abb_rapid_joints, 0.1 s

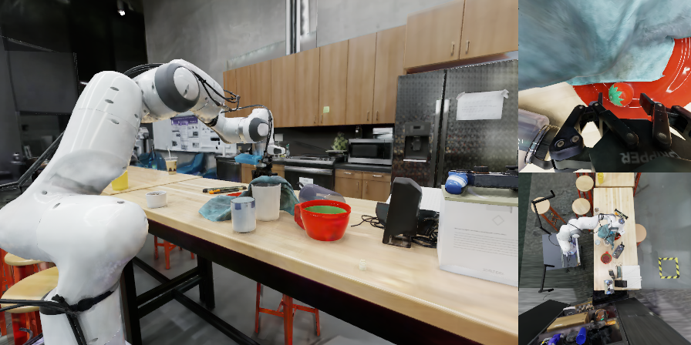R joints 17 28 -19 -86 9 114 20, 692 19 35, 0 0 -100, 40 92 0, 69. Camera -186 -469 288, 85 50 -16, 50 -87 -4
MoveAbsJ [16.5,28.1,-18.7,-86.4,9.3,114.0,19.7], vmax, fine, tool0;
g_MoveTo 69.3;

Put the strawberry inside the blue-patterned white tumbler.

MoveAbsJ [16.9,27.1,-18.8,-87.6,9.1,114.4,20.2], vmax, fine, tool0;
g_MoveTo 69.0;
